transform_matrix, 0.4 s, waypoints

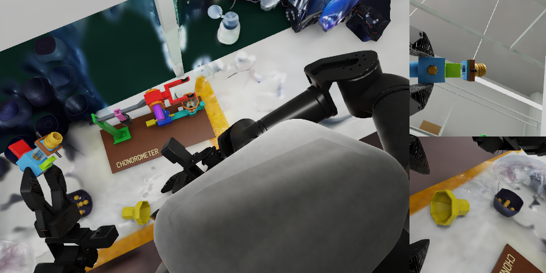R 156 182 71, -12 80 -58, 61 -40 -68, 92. L 317 360 284, 85 -13 51, 44 -36 -82, 36. Camera 145 34 873, 19 -7 -98, -34 -94 0
right matrix: 0.780 0.614 -0.125 0.156 0.443 -0.399 0.803 0.182 0.443 -0.681 -0.583 0.071; gripper: 0.092
left matrix: -0.288 0.441 0.850 0.317 -0.925 -0.357 -0.129 0.360 0.247 -0.824 0.511 0.284; gripper: 0.036

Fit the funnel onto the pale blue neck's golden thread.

right matrix: 0.778 0.616 -0.125 0.150 0.445 -0.399 0.802 0.228 0.444 -0.679 -0.584 0.034
left matrix: -0.279 0.449 0.849 0.318 -0.930 -0.348 -0.122 0.368 0.241 -0.823 0.514 0.288; gripper: 0.000
